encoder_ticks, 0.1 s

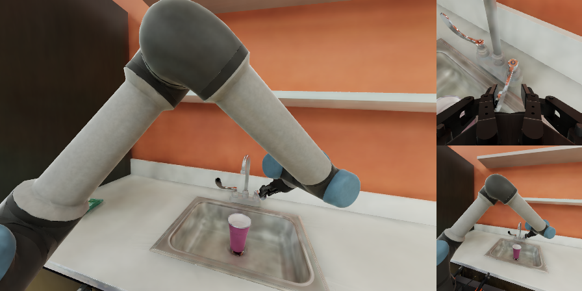R joints -235 -52 89 -123 -45 -96, 634 -364 202, 55 44 -71, 63 -77 1, 36. Camera -62 -324 508, 95 25 -16, 27 -96 6
-624,1455,3060,649,1536,959,36

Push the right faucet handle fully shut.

-625,1487,2995,727,1531,896,36
